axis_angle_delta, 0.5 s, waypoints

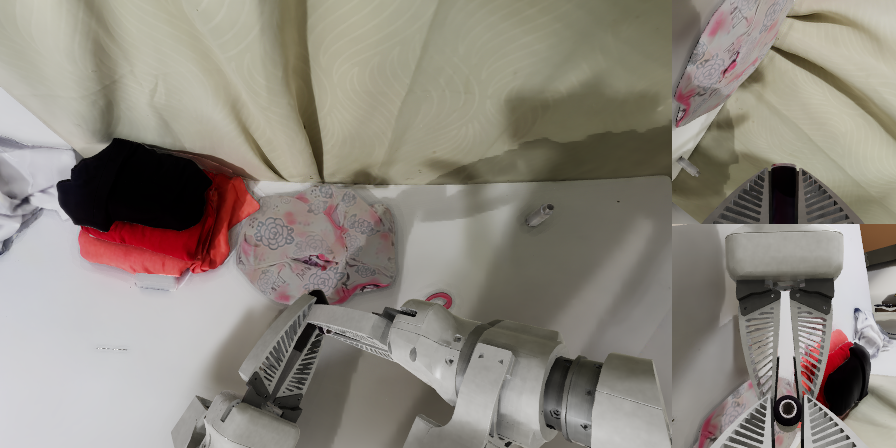R 446 34 151, 31 69 -66, 31 58 75, 24. L 461 52 131, 87 -49 2, 31 58 75, 21. Camera 383 36 629, 35 -3 -94, -2 -100 2

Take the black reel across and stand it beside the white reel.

right position: 0.0 0.0 0.0; rotation: 0.13 0.99 0.11 0.4; gripper: 1.4
left position: 0.0 0.0 0.0; rotation: -0.43 0.86 -0.27 0.3; gripper: 1.4
